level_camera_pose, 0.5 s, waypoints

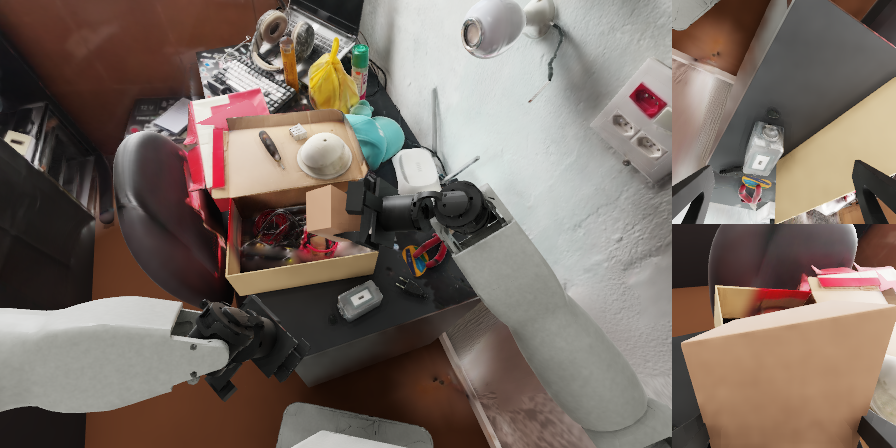R 10 499 312, -80 53 28, 11 -32 94, 62. L -98 606 132, 20 95 23, -75 0 66, 86. Base. Head 10 59. Camera 790, 0 86 51, 100 0 0
R503625328420553528511468594062 L475652283520595523425500566086 B500500500 E500500

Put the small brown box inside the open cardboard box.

R489628329429568518499473596052 L475652283520595523425500566087
